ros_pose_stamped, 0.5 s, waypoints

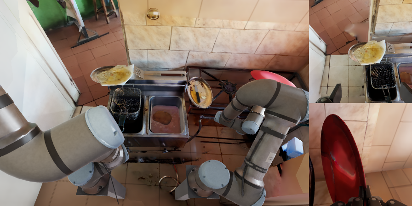R 493 -729 1087, 79 -57 22, -17 13 98, 6. L 413 324 1571, 48 -1 -88, -3 -100 -1, 87. Camera -145 -25 1835, 56 0 -83, 2 -100 1
right_pose: {position: {x: 0.4928, y: -0.7288, z: 1.0870}, orientation: {x: 0.556, y: 0.285, z: 0.353, w: 0.696}}
right_gripper: {position: 0.0056}
left_pose: {position: {x: 0.4130, y: 0.3235, z: 1.5708}, orientation: {x: 0.969, y: -0.017, z: 0.248, w: 0.000}}
left_gripper: {position: 0.0871}

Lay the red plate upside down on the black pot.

right_pose: {position: {x: 0.4721, y: -0.7573, z: 1.0552}, orientation: {x: 0.558, y: 0.291, z: 0.360, w: 0.689}}
right_gripper: {position: 0.0001}
left_pose: {position: {x: 0.4128, y: 0.3238, z: 1.5713}, orientation: {x: 0.969, y: -0.017, z: 0.248, w: 0.000}}
left_gripper: {position: 0.0872}
